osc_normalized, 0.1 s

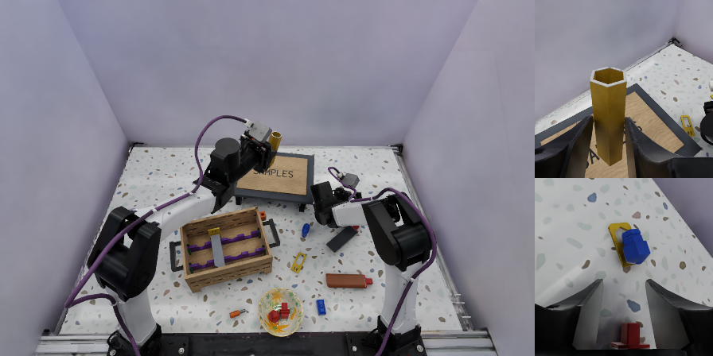R 409 -320 41, 50 -80 -32, -64 -59 49, 44. L 485 -7 264, 77 -63 -6, -63 -77 -7, 30. Camera -110 21 871, 62 -2 -78, -2 -100 2

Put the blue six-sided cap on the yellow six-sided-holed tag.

[0.000, -0.002, -0.003, 0.000, 0.000, 0.000, -0.01, 0.000, 0.000, 0.000, 0.000, 0.000, 0.000, 1.00]
